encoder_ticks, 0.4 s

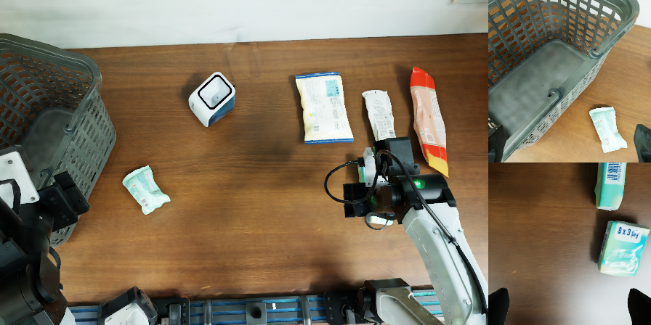R joints 1 66 49 -61 2 2, 216 -248 137, 22 -2 -97, 0 -100 2, 81. L joints 28 49 80 -69 6 4, 199 339 375, 73 29 -62, 37 -93 0, 89. Camera 15 30 919, 36 -2 -93, -5 -100 0
2063,2794,2601,1353,2069,2067,81,2369,2605,2958,1260,2113,2097,89

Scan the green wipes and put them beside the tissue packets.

2288,2828,2675,1332,2125,2265,91,2369,2605,2958,1260,2113,2097,90
